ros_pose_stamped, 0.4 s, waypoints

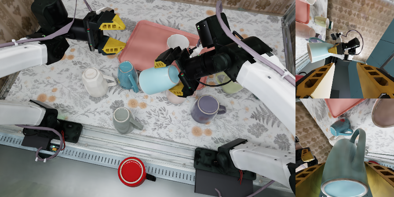R 180 -59 200, -1 72 -70, -42 -64 -65, 77. L 231 77 286, 1 -100 0, 29 1 96, 47. Camera -119 -67 701, 40 8 -91, 20 -98 0
right_pose: {position: {x: 0.1795, y: -0.0594, z: 0.2000}, orientation: {x: -0.900, y: 0.198, z: 0.089, w: 0.378}}
right_gripper: {position: 0.0767}
left_pose: {position: {x: 0.2311, y: 0.0766, z: 0.2861}, orientation: {x: 0.698, y: 0.105, z: -0.101, w: 0.701}}
left_gripper: {position: 0.0473}

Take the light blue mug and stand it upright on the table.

right_pose: {position: {x: 0.2017, y: -0.0330, z: 0.2399}, orientation: {x: -0.811, y: 0.155, z: 0.101, w: 0.555}}
right_gripper: {position: 0.0360}
left_gripper: {position: 0.0462}
